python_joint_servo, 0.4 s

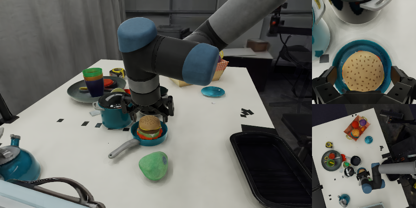R joints -192 -56 101 -141 -111 71, 637 -92 64, 3 -37 -93, -100 -9 1, 82. Camera 507 404 403, 19 -85 -49, -98 -21 -1
arm.servo_j([-3.356, -0.974, 1.756, -2.466, -1.935, 1.244])
arm.gripper.move(0.082)

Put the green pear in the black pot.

arm.servo_j([-3.356, -0.993, 1.751, -2.449, -1.935, 1.245])
